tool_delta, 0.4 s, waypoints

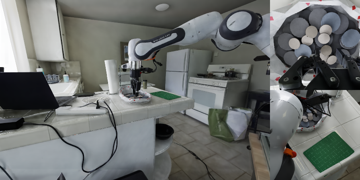R 0 190 759, 0 100 0, 35 0 -94, 44. Camera 237, 0 21 98, 100 2 0

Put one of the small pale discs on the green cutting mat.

R500496528500500500499
